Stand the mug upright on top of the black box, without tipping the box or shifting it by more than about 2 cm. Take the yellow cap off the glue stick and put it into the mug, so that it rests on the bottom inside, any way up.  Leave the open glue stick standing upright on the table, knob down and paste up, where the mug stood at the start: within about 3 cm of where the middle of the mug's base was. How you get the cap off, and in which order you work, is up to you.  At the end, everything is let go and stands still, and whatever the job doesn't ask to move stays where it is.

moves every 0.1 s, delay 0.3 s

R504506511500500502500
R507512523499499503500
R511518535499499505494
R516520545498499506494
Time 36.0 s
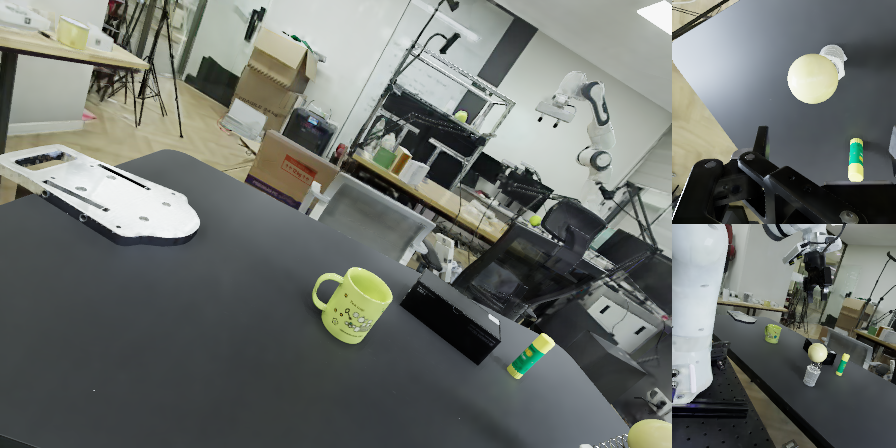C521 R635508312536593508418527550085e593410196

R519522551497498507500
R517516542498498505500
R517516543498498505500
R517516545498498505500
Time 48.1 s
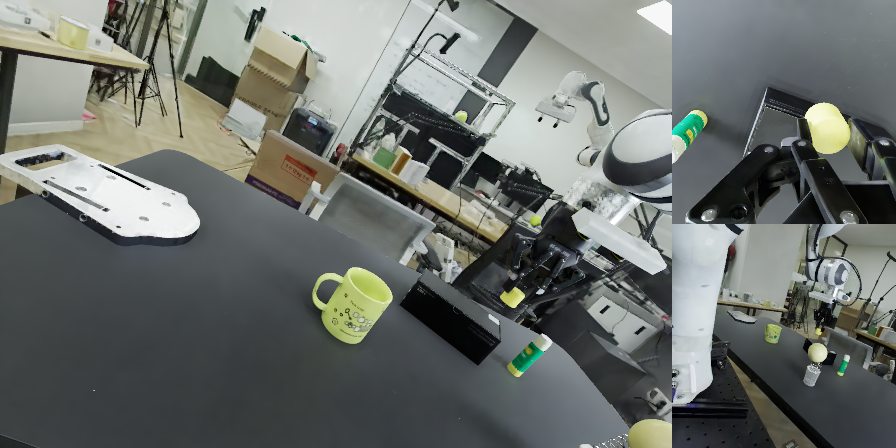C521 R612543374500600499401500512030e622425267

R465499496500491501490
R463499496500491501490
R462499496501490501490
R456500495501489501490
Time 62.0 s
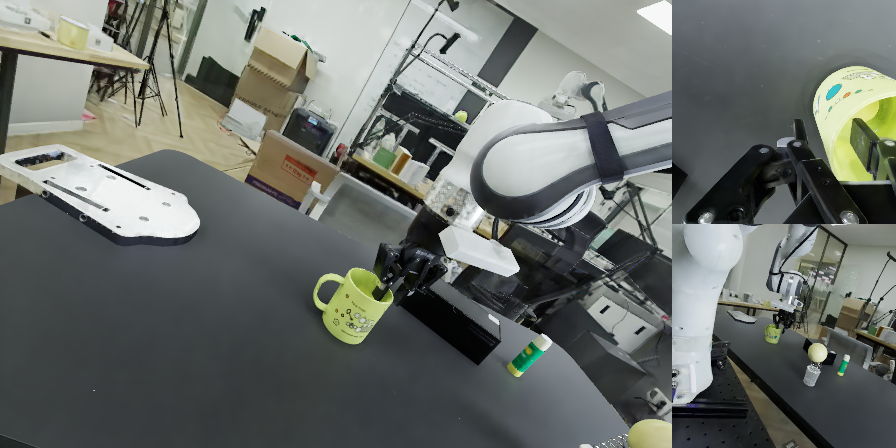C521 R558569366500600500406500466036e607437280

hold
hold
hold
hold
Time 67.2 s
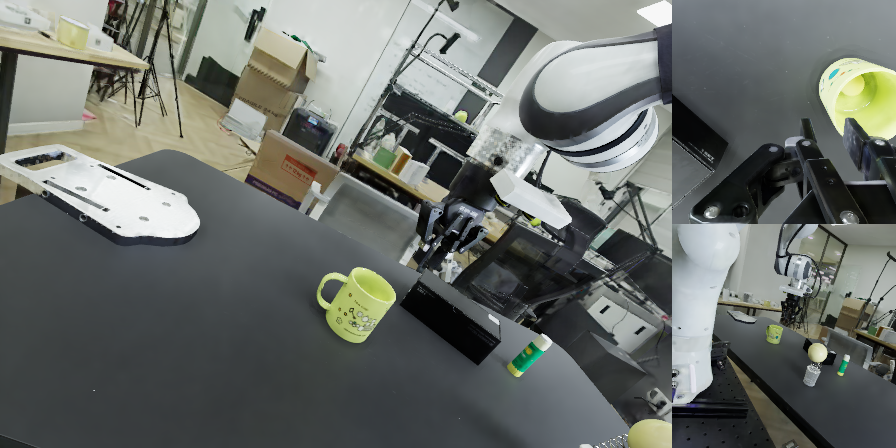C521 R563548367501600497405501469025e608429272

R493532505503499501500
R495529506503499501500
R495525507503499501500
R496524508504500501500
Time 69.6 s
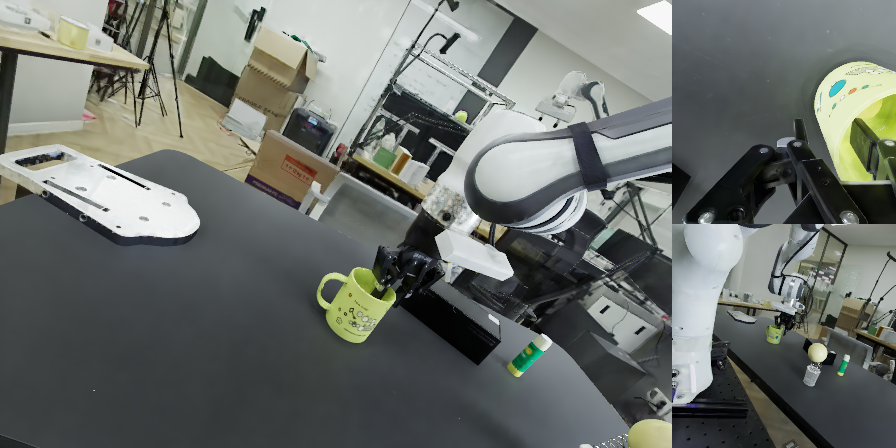C521 R560571368500600500405499469035e607439282

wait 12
R501499499500500499464
R501499499500500499464
R501499499500500499467
R501499499500500499476
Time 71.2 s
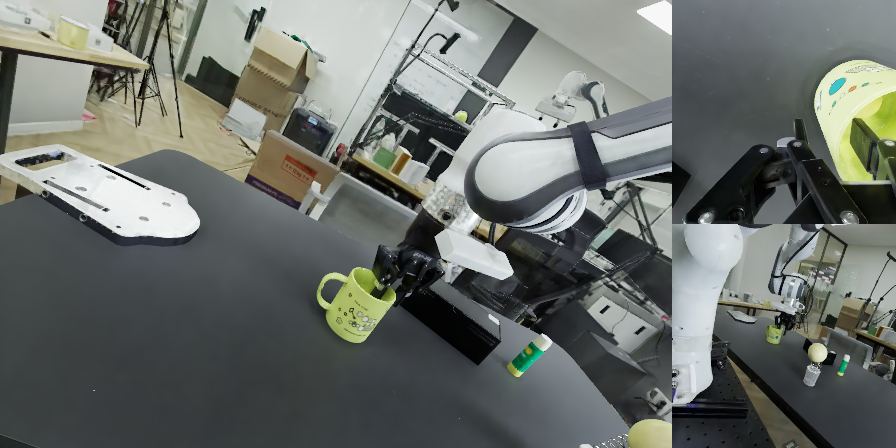C521 R560571368500600500405499469033e607439282

R502499499500500499485
R502499499500500499493
R502499499500500500493
R502499499500500500493
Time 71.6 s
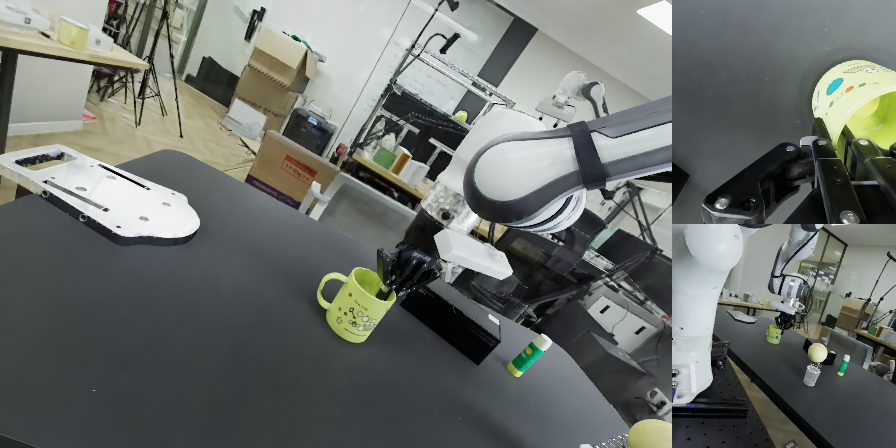C521 R559571368500600500405500469007e607439282

R502499499
R502499499
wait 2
R500486499
R500473500
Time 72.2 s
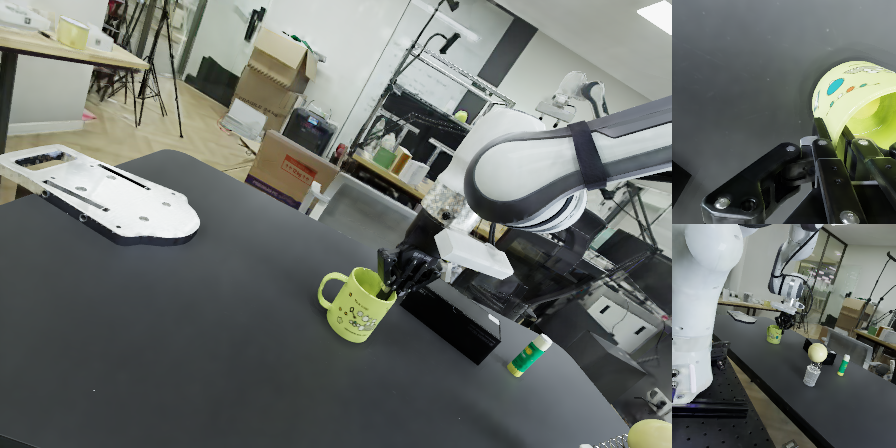C521 R560571368500600500405500469007e607439281

R499454500
R498438500
R501431501
R506429502
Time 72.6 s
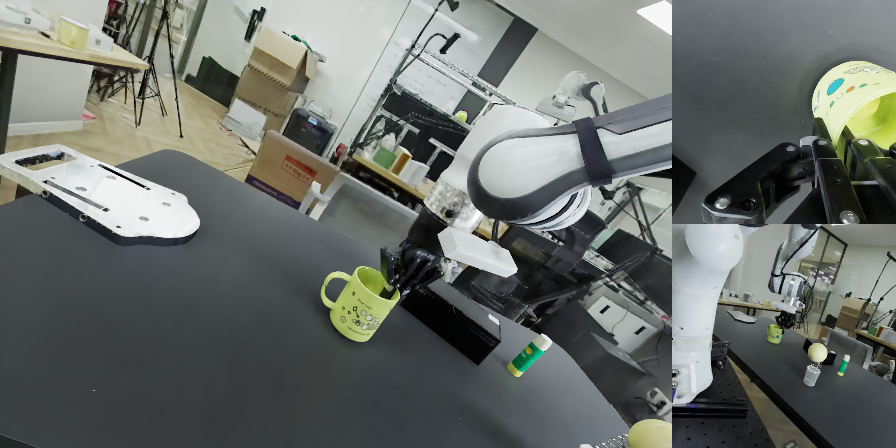C521 R561567368502600500405502469007e607436279

R517445507499498503493
R525460513498498504493
R527474516498498504493
R529486520498498505493
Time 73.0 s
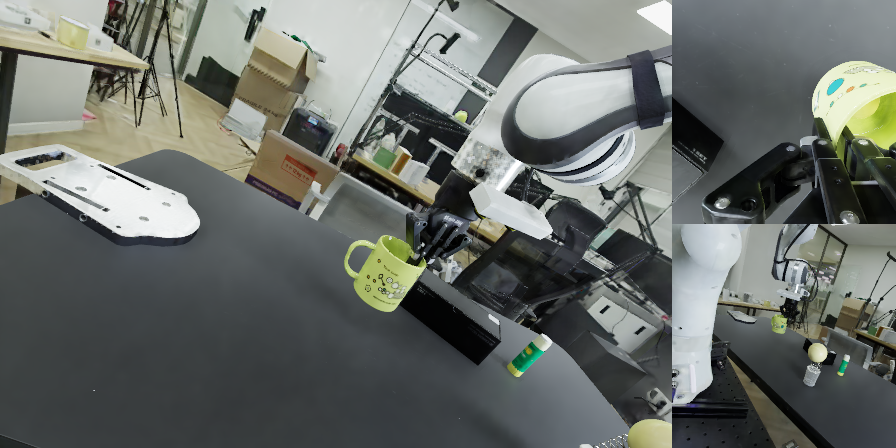C521 R564547370504600502405504471007e608429273

R528493525498498505493
R528496527498498505493
R528498530498498506493
R528500532498497506493
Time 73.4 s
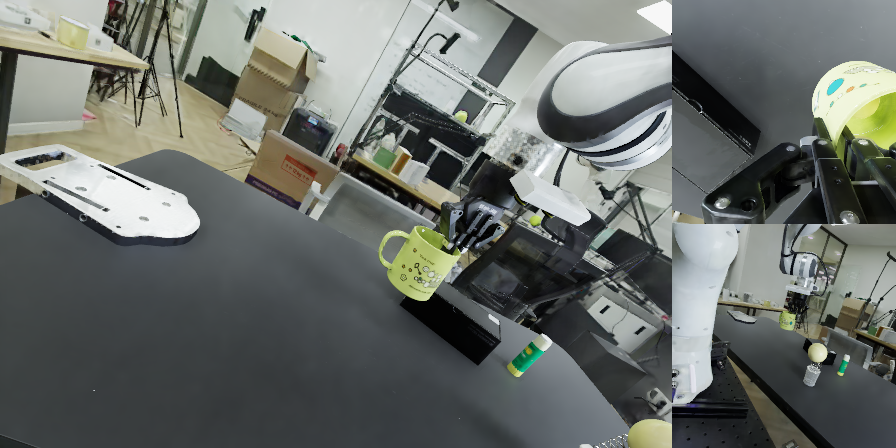C521 R579542374505600501404505471007e612427270

R527502533499497506493
R528502534499498506493
R529502535499498506493
R529502535499498506493
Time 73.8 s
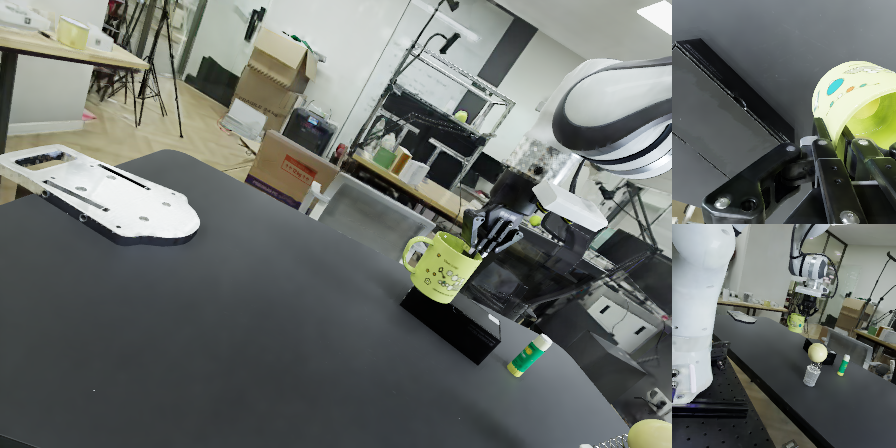C521 R590541379505600501405505471007e615428272

R530502536499498506493
R531503536499498506493
R530503536499497506493
R528503535499497506493
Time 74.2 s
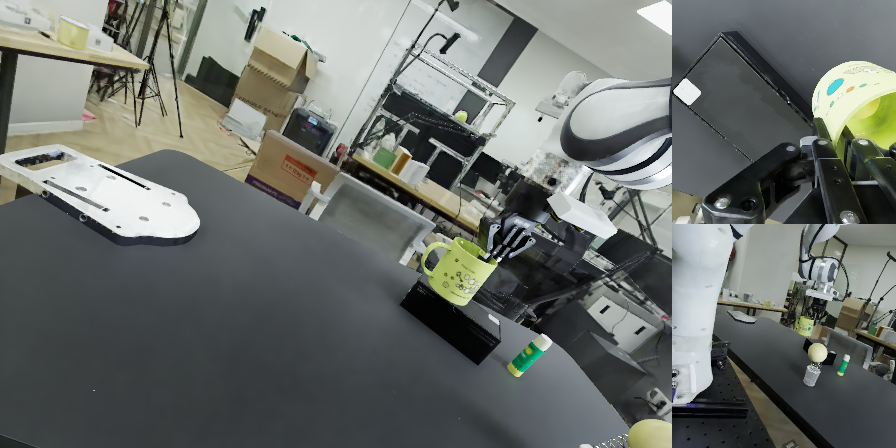C521 R604542386505600501404505471007e620433275

R525503533499497506493
R520503531500498506493
R516503528500498506493
R510503524500498505493
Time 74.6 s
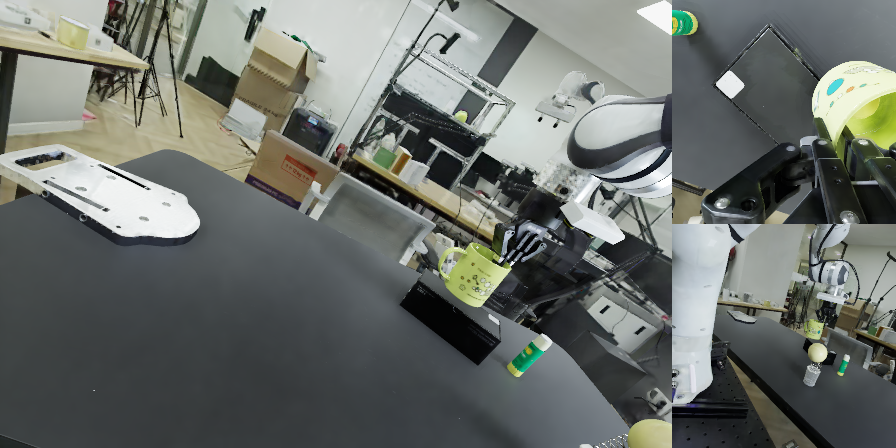C521 R614542392505600500405505471007e623437278

R507503521500498505493
R505503519500497505493
R504503518500497505493
R504502517500497505493
